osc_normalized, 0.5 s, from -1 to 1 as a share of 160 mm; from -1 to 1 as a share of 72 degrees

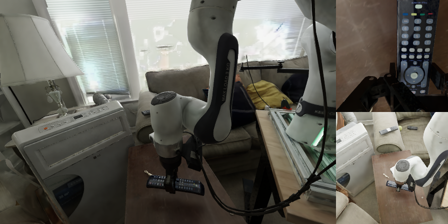R 441 276 73, -2 -1 -100, -22 98 -1, 49. Camera 289 581 529, 40 -81 -42, -91 -40 -8

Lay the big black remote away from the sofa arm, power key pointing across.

[-0.106, 0.087, -0.238, 0.001, -0.002, 0.203, 0.78]
